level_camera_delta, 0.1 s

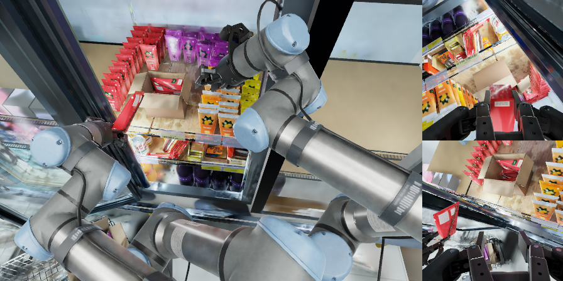R -24 522 543, -55 76 35, 83 48 27, 48. L -302 645 485, 7 73 68, -84 -33 44, 29. Camera 928, -1 83 56, 100 2 0

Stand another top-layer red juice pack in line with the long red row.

R500500500500500500499 L484507489512482498471
